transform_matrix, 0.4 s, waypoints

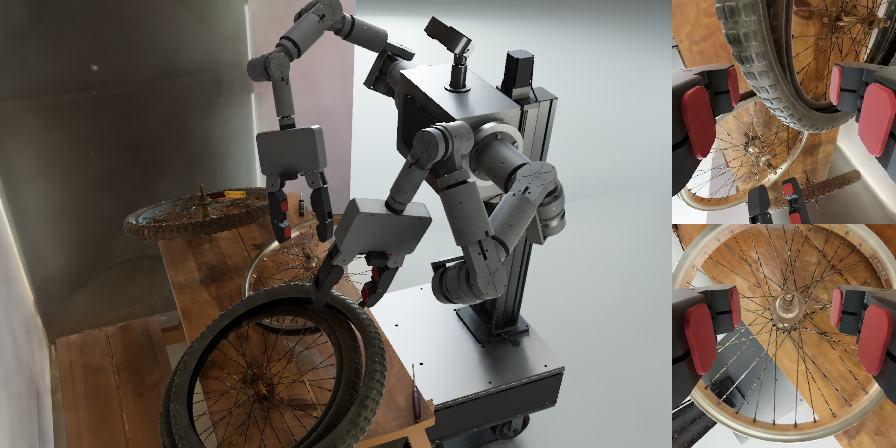R 427 13 203, 0 41 -91, 72 -63 -28, 106. L 439 343 257, 29 -24 -93, 95 -5 31, 106. Camera 866 1477 1285, -28 -78 -56, -94 34 0
right matrix: 0.692 0.722 0.005 0.427 0.658 -0.634 0.406 0.013 0.296 -0.278 -0.914 0.203; gripper: 0.106
left matrix: 0.119 0.951 0.285 0.439 0.969 -0.048 -0.242 0.343 -0.216 0.305 -0.927 0.257; gripper: 0.106

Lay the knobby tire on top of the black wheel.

right matrix: 0.693 0.720 0.001 0.433 0.659 -0.635 0.403 0.010 0.291 -0.279 -0.915 0.222
left matrix: 0.128 0.945 0.302 0.442 0.966 -0.050 -0.255 0.353 -0.226 0.324 -0.919 0.281
